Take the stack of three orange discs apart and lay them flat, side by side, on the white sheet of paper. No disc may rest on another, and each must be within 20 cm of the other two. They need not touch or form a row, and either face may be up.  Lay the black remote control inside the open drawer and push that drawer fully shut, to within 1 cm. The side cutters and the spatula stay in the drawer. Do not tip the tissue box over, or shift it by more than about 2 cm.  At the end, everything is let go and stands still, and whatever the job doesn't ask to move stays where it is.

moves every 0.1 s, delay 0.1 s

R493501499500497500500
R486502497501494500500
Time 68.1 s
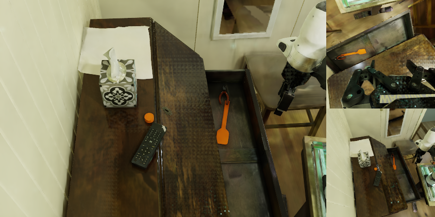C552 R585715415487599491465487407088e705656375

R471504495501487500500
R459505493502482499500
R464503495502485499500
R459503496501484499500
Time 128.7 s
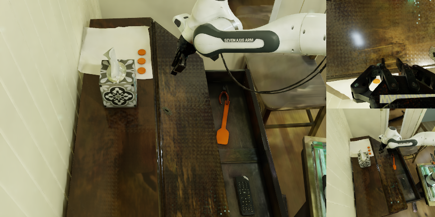C552 R508743481467594500492497400037e624660409

R549519491497499497495
R541515493498500498500
R542515493498500498500
R544516492498500497500
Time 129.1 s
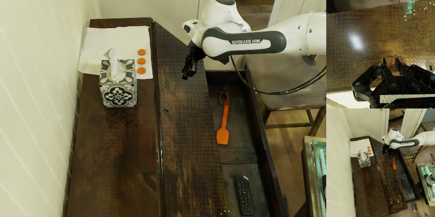C552 R518749480470595498494496400031e628657407

R548518492498499497500
R540513494
R541513494498500498493
R543515493498500497493
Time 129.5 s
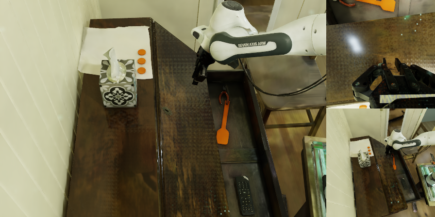C552 R528755479474596496495494400030e631655406

R547518493498500497500
R539513494
R540513494499500498500
R542514494498499498500
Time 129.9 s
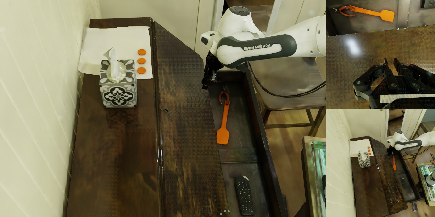C552 R538762478477597494496493400024e634654405

R546517493498499497500
R538512495
R539513495499500498494
R541514494499500498494
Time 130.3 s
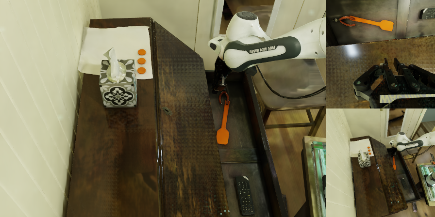C552 R548768477481598492498491400023e637653405

R546517494499500497500
R538512495
R540513495499500497500
R541514495499499497500
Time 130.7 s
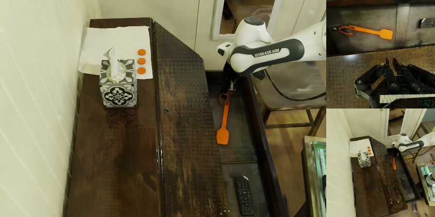C552 R558774476484598490499490401018e639652405

R546517495499499497500
R539512496
R540513496499499497493
R541513496499499497493
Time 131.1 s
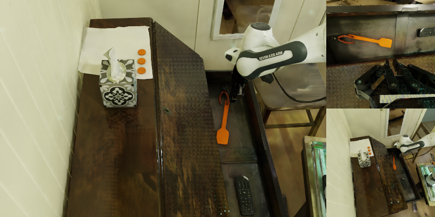C552 R568780475487598488500488401017e640651405

R546516496499499496500
R538512497500500497500
R540513497500499496500
R542514496500499496500
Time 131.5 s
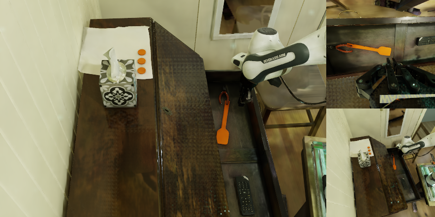C552 R578786474490599486501486401011e641651405

R547517496500498495500
R539512498500499496500
R540513498500499496494
R541515498500499496494
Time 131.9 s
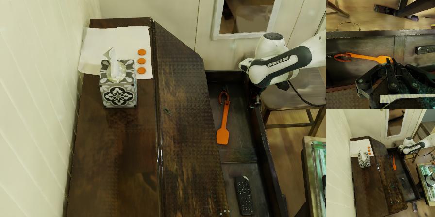C552 R588792473494599485502485401010e642651406

R545519498500498496500
R538515499500499496500
R539517499500499496500
R540519500500499495500
